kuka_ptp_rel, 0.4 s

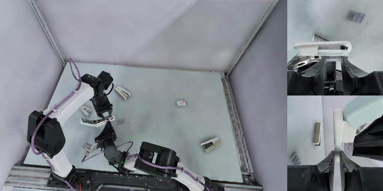R joints 76 135 65 68 45 -88, 264 162 106, 86 52 -1, 1 -1 100, 9. L joints -21 103 89 -73 -2 -52, 294 169 143, 6 0 -100, 52 -85 3, 24. Camera -84 -28 938, 54 2 -84, 7 -100 2

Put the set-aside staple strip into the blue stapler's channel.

R: GRIP(0.0)
L: PTP_REL {A1 0.01, A2 -0.03, A3 0.12, A4 -0.11, A5 -0.29, A6 -0.20}
L: GRIP(38.8)
